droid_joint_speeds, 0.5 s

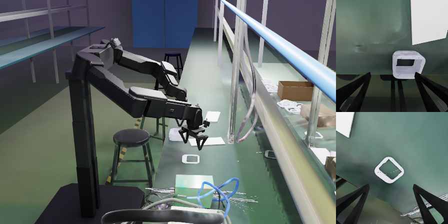R joints -70 36 89 -67 -75 13 73, 525 -243 85, 0 0 -100, 71 -70 0, 99. L joints 66 -17 -90 88 88 72 -70, 443 60 84, -3 1 -100, 1 -100 -1, 99. Camera 560 -1766 809, -10 93 -34, 99 10 0

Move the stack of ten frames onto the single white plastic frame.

[0.00, 0.00, 0.00, 0.00, 0.00, 0.00, 0.00, 0.00, 0.03, -0.32, 0.00, 0.06, 0.01, -0.25, -0.03, 0.00]
